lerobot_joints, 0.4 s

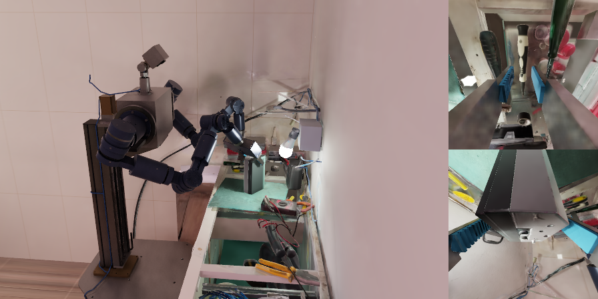R joints 152 -111 41 79 31 -87 16, 482 28 159, 41 53 -74, -79 61 0, 91. L joints 38 112 68 90 40 -126 25, 414 289 47, 8 0 -100, -1 100 0, 26. Camera 526 -1714 845, -10 93 -34, 99 10 0
{"right_j1.pos": 152.1, "right_j2.pos": -111.0, "right_j3.pos": 41.1, "right_j4.pos": 78.6, "right_j5.pos": 30.9, "right_j6.pos": -87.2, "right_j7.pos": 16.1, "right_grip.pos": 99, "left_j1.pos": 37.7, "left_j2.pos": 112.5, "left_j3.pos": 67.7, "left_j4.pos": 89.6, "left_j5.pos": 39.9, "left_j6.pos": -126.0, "left_j7.pos": 24.9, "left_grip.pos": 28}

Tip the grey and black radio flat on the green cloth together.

{"right_j1.pos": 151.8, "right_j2.pos": -111.1, "right_j3.pos": 40.9, "right_j4.pos": 78.2, "right_j5.pos": 30.8, "right_j6.pos": -86.6, "right_j7.pos": 15.8, "right_grip.pos": 100, "left_j1.pos": 37.7, "left_j2.pos": 112.5, "left_j3.pos": 67.7, "left_j4.pos": 89.6, "left_j5.pos": 39.9, "left_j6.pos": -126.0, "left_j7.pos": 24.9, "left_grip.pos": 27}
